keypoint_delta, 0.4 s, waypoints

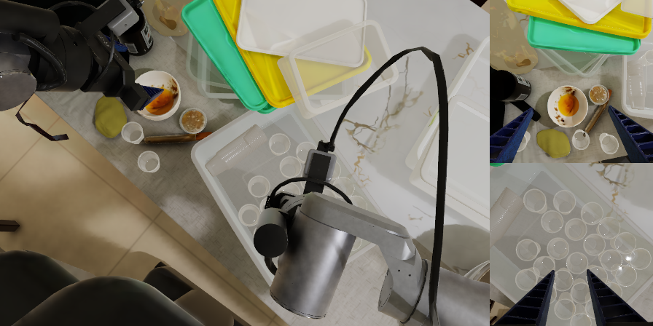R 102 713 85, 9 93 34, 97 0 -26, 46. L -179 643 317, 44 82 36, 64 -1 -77, 103. Camera 821, 0 97 23, 100 0 0

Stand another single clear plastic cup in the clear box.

R582470455496505488502505477
